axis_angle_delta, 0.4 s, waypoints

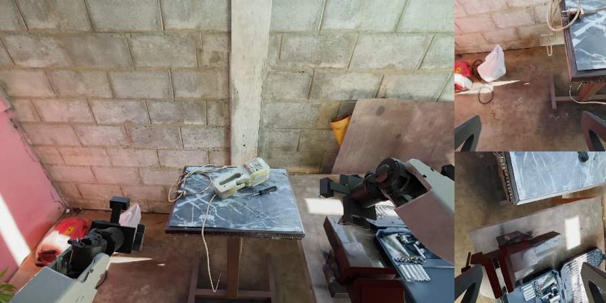R 582 -256 212, 41 14 -90, 90 -22 37, 90. L 560 366 139, 76 8 -64, -3 -99 -17, 89. Base. Camera 154 60 708, 82 1 -58, 1 -100 -1

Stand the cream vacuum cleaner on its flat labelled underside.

right position: 0.0 0.0 0.0; rotation: -0.05 -0.91 -0.41 0.1; gripper: 8.9
left position: 0.0 0.0 0.0; rotation: -0.68 -0.45 -0.58 0.3; gripper: 8.9
base: 2.0 -0.1 0.0
